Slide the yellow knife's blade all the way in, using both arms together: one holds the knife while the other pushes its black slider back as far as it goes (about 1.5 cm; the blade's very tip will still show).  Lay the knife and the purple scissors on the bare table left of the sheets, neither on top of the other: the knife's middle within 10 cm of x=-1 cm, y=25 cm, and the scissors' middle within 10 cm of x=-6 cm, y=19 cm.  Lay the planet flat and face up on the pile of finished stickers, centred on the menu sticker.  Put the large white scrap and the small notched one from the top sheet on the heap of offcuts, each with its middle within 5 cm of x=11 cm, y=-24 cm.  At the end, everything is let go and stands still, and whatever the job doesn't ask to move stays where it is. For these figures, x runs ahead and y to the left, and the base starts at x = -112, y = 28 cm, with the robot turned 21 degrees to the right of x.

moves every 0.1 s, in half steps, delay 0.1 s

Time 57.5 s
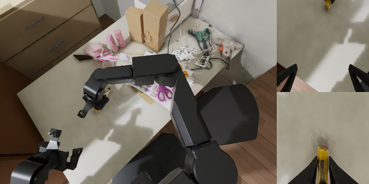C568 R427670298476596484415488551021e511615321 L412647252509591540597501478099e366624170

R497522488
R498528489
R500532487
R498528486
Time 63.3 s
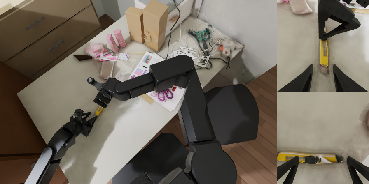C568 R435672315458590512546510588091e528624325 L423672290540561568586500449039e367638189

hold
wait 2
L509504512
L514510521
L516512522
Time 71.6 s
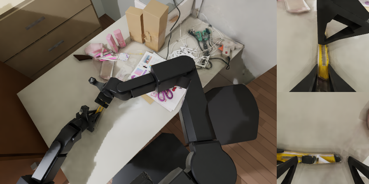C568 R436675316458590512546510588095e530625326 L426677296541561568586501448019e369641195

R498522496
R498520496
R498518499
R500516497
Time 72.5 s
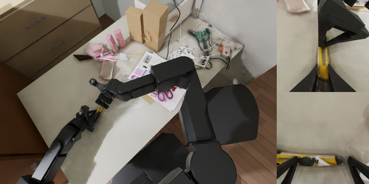C568 R436676316457590512545510588095e530626326 L426677296541561568586501448019e369641195

R500514497
R501514496
R501512496
R501512496
R501512496
R501512496
R501512496
R502512497
R502514497497498498494
R502516497496498499494
R503516500496500499490
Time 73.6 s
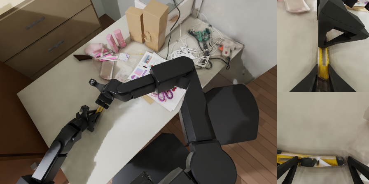C568 R435677315456589512544510589090e529626326 L426677296541561568586501448019e369641195

R506516502496502499493
R508516503494502498490
R509516504494502498492
R508516506494502498488
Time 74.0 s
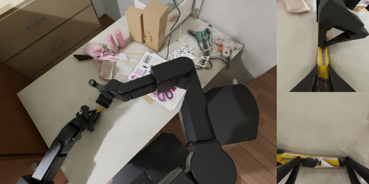C568 R435676315455589510543511590082e530627326 L426677296541561568586501448019e369641195

R509516504494502498490
R510516507494502498486
R511516508493502500488
R510516507494502498485
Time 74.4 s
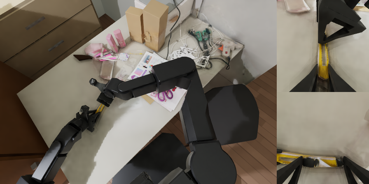C568 R436676316455589509542513590072e531627326 L426677296541561568586501448019e369641195

R509516504494502498488
R508516503494502498491
R507516500495502496492
R507516500495502496493
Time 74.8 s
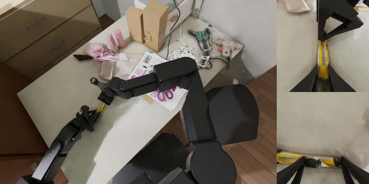C568 R436676317454588508542513590067e532628326 L426677296541561568586501448019e369641195

R506516499495500496493
R506516499495502496494
R506516499495502496504
R506516499
R506516499
R506516499
R506516499
R506516499
R506516499
R506516499
R506514499495502496514
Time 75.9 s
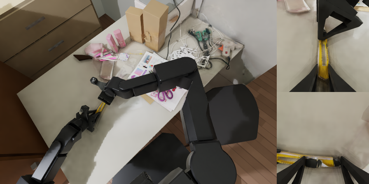C568 R436676317454589508542514590066e532628326 L426677296541561568586501448019e369641195

R506512499495502496506
R506502499497500498508 L500500500500500500514
R506494502 L500500500500500500508
R506476502 L500498500500500500519
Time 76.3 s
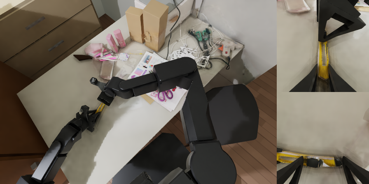C568 R436676316454589507542514590075e532627326 L426677296540561569586501449026e369641195

R505458504 L500496500500500500512
R528456516502500501460 L498482493500500500508
R551458529506498505460 L494466485
R577468538508500503474 L496450482
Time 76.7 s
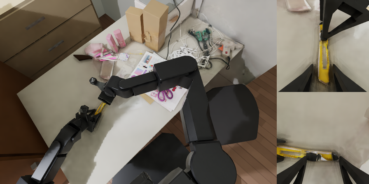C568 R440674316457590505540514591041e535626326 L426677295541562567586498449038e369640195

R554474531505504504495 L493454490
R547470524505500504500e559498495 L486450482508498503500
R556468522506496505500 L485446463507498500500
R573466536506500505500 L482440451507500500500
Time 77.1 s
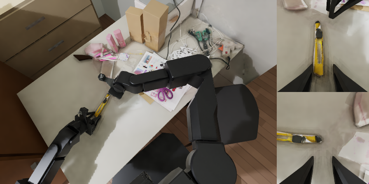C568 R451671320457590507538511592034e547624325 L426674289542563565585497448038e368638191

R553478530505504504500 L483450472508500503500
R546476522506502505500 L492450471509500502500
R557472521506496505500 L493450457507500500500e495490446
R579470535508500503500 L482446444508498503500e494488428
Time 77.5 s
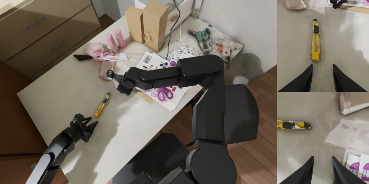C568 R462670323457590507535510593034e559624323 L424669281541563565585498448038e366636182

R553472533506506505500 L487458468509498502500
R545474524506502505500 L496468462
R556472522506496505500 L495464451
R579470538509502504500 L483456440
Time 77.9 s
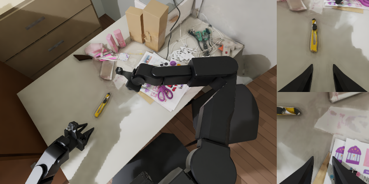C568 R472670327457590508533508594034e570623319 L422664272542562566585499448038e366634172

R556472532506506505500 L487464465506498502500
R546474525505502504500 L493464467506500502500
R555476524506496505500 L494456455506500502500
R578474539508504503500 L484450442508498503500
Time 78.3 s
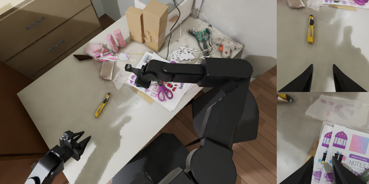C568 R482668330456589509530505595034e581622314 L421662263542563565585497448038e367631162

R558476536505510504500 L485456466508498503500
R549476535506506505500 L493470492508498503500
R560476533508500503500 L500474503508502503500
R583476546508506503500 L502476504506502502500
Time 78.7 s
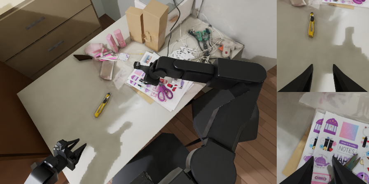C568 R493668333456589509527504596034e589621309 L418659257541563566586498449038e368629154

R558478542506510505500 L501476506506500502500
R554480538506508505500 L499476504508500503500
R563482536508502503500 L500482503506500502500
R585482547508508503500 L502490501
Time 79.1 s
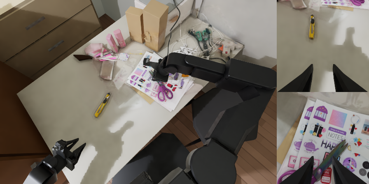C568 R503667337455589510526502597034e597621303 L418657258540562567586499449038e368629154

R561482539506510502500 L502494501
R550484533506508502500
R548484526508502503500
R557486533508506503500
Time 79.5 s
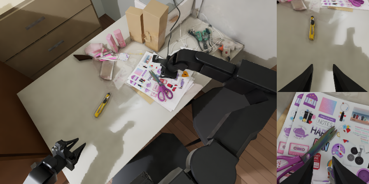C568 R512667341454588512525500597034e602620298 L418656258540562568586500449038e368629154

R553486533506508502500
R539486527503506502500
R523494523503504502500
R514500521503508502500
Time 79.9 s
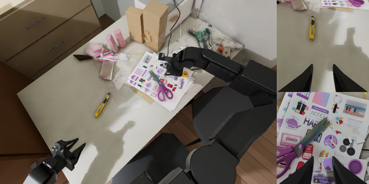C568 R518667344454588513525499597034e604620295 L418656258540562568586500449038e368629154

R511502516504506501500
R508502513
R508506513
R508506513
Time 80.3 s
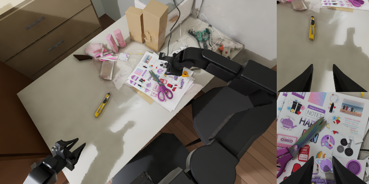C568 R518669346454587515527497596034e604620295 L418656258540562568586500449038e368629154

R509502512
R507496510
R507492510
R507492510
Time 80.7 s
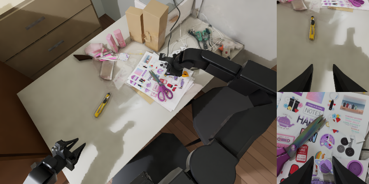C568 R518671346454588515527497596034e604620295 L418656258540562568586500449038e368629154

R507492510
R507492510
R506492509
R504492505
R502492504
R500496503
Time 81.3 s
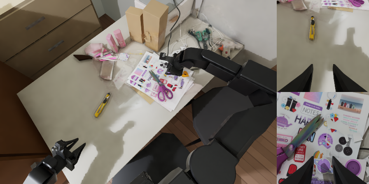C568 R519671347454588516528497596034e604620296 L418656258540562568586500449038e368629154

hold
R495514506
R489528512
R488530509
R487532500
R488522499
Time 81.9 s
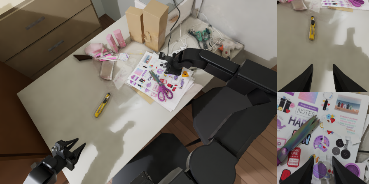C568 R517674349453587517528496596034e603620297 L418656258540562568586500449038e368629154

R493520500
R492516497
R492514497
R495512496
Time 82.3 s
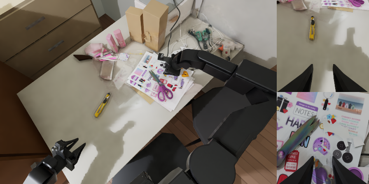C568 R517675350453587518529496596034e602621298 L418656258540562568586500449038e368629154

R495510496
R497510498497500500490
R495510496497500500490
R496510495497500498484
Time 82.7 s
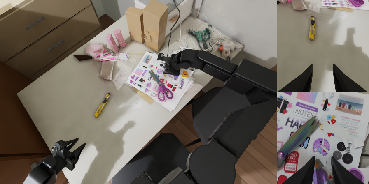C568 R517676350453587518529496596025e602621298 L418656258540562568586500449038e368629154

R495506496498498499490
R498504493498498499494
R500504490
R499500492
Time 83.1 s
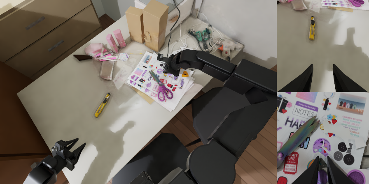C568 R516676350454587517529497596015e601621298 L418656258540562568586500449038e368629154

R499494494
R498484499
R496474505
R494456505
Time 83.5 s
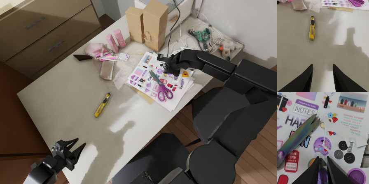C568 R517676349456588515528498596015e601621298 L418656258540562568586500449038e368629154

R492440507
R493448510505500506500
R494472508505500506500
R496488505
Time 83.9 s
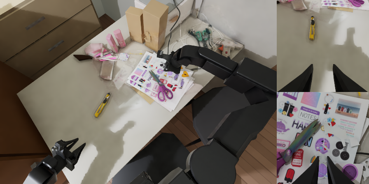C568 R516670349455588515528498596015e602620298 L418656258540562568586500449038e368629154

R498488503
R498488503
R498488503
R498488503
R499492502
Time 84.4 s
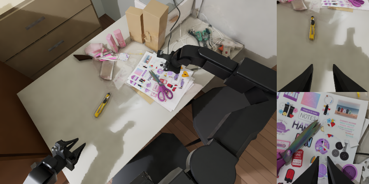C568 R516669349455588515528498596015e602620298 L418656258540562568586500449038e368629154

R499494502
R500496500
hold
hold
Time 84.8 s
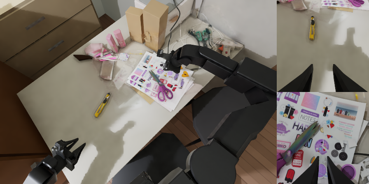C568 R516669350454587516528497596015e602620298 L418656258540562568586500449038e368629154

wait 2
R505512496500502500511
R507526490500500500511
R507528488498498496507
R515532484496500495514
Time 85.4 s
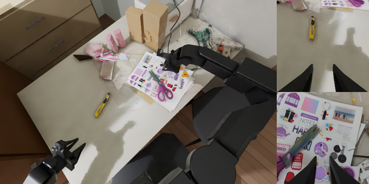C568 R515669350452586517529497596024e602620298 L418656258540562568586500449038e368629154

R515536484498500496513
R518538483496500495507
R514532485496500495500
R507526490
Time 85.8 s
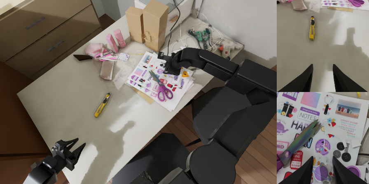C568 R516672349452586518529497596036e602620297 L418656258540562568586500449038e368629154

R504528491
R503528492
R502526491
R500526493
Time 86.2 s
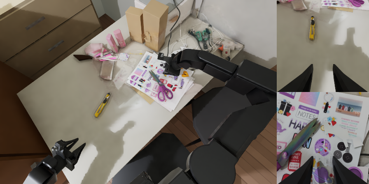C568 R516674349452586518530496595036e602620297 L418656258540562568586500449038e368629154

R500526493
R500524493
R500522493
R499520492
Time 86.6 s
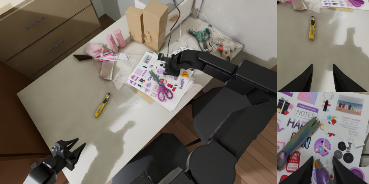C568 R516675349452586518530496595036e602621297 L418656258540562568586500449038e368629154

R500518493
R499518492
R499518492
R498514493
R498508496
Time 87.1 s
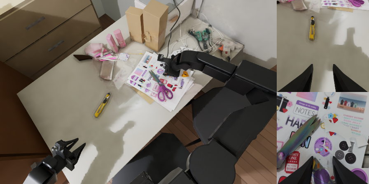C568 R516676349453587518530497595036e602621298 L418656258540562568586500449038e368629154

R498506496
R498506496
R500506497
R501506496
R500506497
R500506497
R500504497
R500504497
R500504497
R500504497
R500504497
R500504497
R500504497
R500504497
R500504497
R500506497504502498500
R500506497504502498490
R502508494498500499490
R507508498497500498494
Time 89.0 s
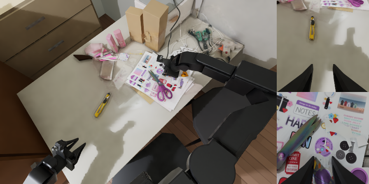C568 R515676348453586519530494595027e602621298 L418656258540562568586500449038e368629154

R509506502
R509506502
R509506502
R510506503498502499488
R509508502498502499488
R512508501497504498493
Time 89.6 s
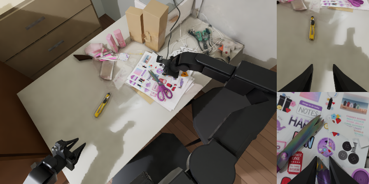C568 R515676348453586519529495596021e602621298 L418656258540562568586500449038e368629154

R511508498497504498494
R512500501498502499493
R510492503
R511482508498504499504
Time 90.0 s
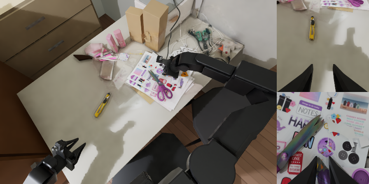C568 R515676348453586519529495596021e602621298 L418656258540562568586500449038e368629154

R509470514
R505448516
R503428520505504504500
R500436523508504506500
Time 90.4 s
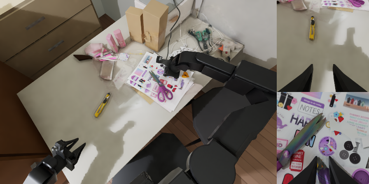C568 R517674346458590515528498596021e602621298 L418656258540562568586500449038e368629154

R497452523508504509500
R502470517505504506500
R504472518505504506500
R502472517504504505500
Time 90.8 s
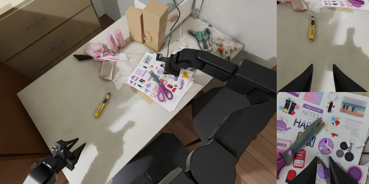C568 R516672346457589516528497596021e602620298 L418656258540562568586500449038e368629154

R504472518504506505500
R502476517504504505500
R501486508
R504492505
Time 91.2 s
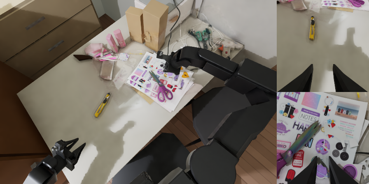C568 R516669348455588517529496595021e602620297 L418656258540562568586500449038e368629154

R502494501
R502496501
hold
hold
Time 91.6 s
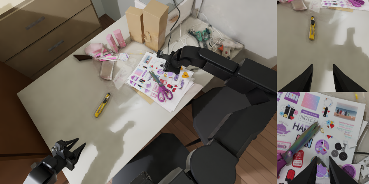C568 R516668349455587518529496595021e602620297 L418656258540562568586500449038e368629154

R523496523500508500500
R544492541499516502500
R557492551499520502500
R563494553499522502500
R563496553499524502500
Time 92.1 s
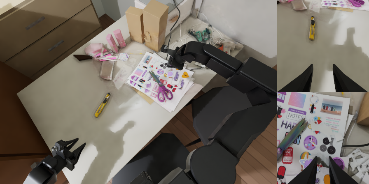C568 R524667357456587521539498592021e603620296 L418656258540562568586500449038e368629154

R560496550499522502500
R561500549499520502500
R563506553499520502500
R563508550497518500500
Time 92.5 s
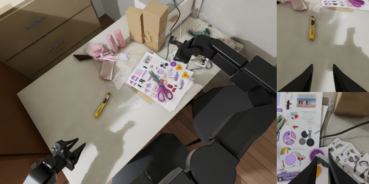C568 R533667366457587526550499586021e604620295 L418656258540562568586500449038e368629154

R557514544497518500500
R548516536498516499500
R539518527497512498500
R530518523496510499500
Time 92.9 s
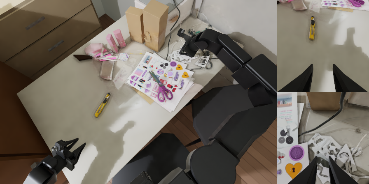C568 R542666374459586530559499581021e604620295 L418656258540562568586500449038e368629154

R524518515497508498500
R514526505
R506530502
R507534500
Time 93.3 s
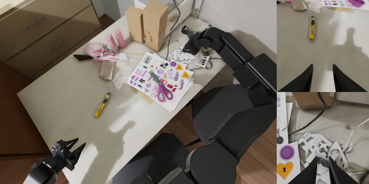C568 R545668377459585532562500579021e604620295 L418656258540562568586500449038e368629154

R506534499
R503534500
R501532498
R500530497
